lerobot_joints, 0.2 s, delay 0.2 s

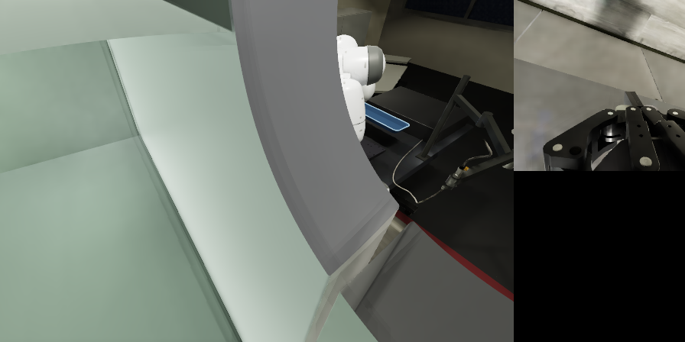R joints 29 47 16 -122 -110 157 129, 336 399 68, 35 9 -93, -27 96 0, 0. Camera 886 615 957, -45 -61 -66, -80 60 0
{"j1.pos": 29.3, "j2.pos": 46.6, "j3.pos": 16.5, "j4.pos": -122.0, "j5.pos": -110.1, "j6.pos": 157.4, "j7.pos": 129.4, "grip.pos": 0}

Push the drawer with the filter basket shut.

{"j1.pos": 25.7, "j2.pos": 49.2, "j3.pos": 13.1, "j4.pos": -114.1, "j5.pos": -104.3, "j6.pos": 162.0, "j7.pos": 117.2, "grip.pos": 0}
